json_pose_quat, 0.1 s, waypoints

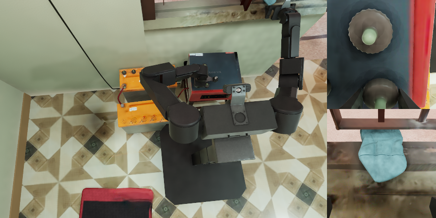R 647 -401 938, 89 0 -47, 0 -100 1, 99. L 345 26 642, 0 0 -100, -99 15 0, 35. Camera -165 293 1837, 29 -2 -96, -8 -100 0
{"right": {"position": [0.647, -0.401, 0.938], "rotation": [0.002, 0.856, 0.004, 0.517], "gripper": 0.099}, "left": {"position": [0.345, 0.026, 0.642], "rotation": [0.002, 0.653, -0.757, -0.001], "gripper": 0.035}}

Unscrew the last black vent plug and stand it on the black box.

{"right": {"position": [0.647, -0.402, 0.937], "rotation": [0.001, 0.858, 0.005, 0.514], "gripper": 0.100}, "left": {"position": [0.346, 0.020, 0.636], "rotation": [-0.001, 0.646, -0.763, 0.001], "gripper": 0.031}}
